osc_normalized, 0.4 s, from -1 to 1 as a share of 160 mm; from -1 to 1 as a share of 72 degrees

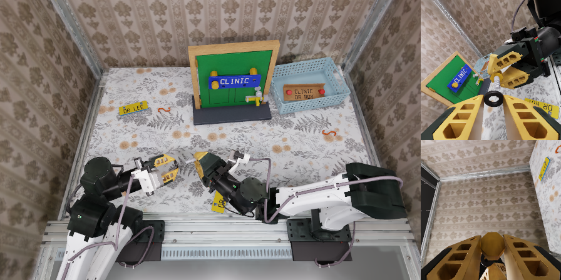R 143 77 278, 70 71 10, 0 14 -99, 24. L 115 143 295, 43 -89 -13, -79 -31 -53, 23. Camera -181 22 950, 49 3 -87, 0 -100 -3

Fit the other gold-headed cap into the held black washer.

[0.001, 0.006, -0.005, 0.001, 0.002, -0.002, 1.00, 0.000, 0.003, 0.006, -0.001, -0.005, 0.004, 1.00]
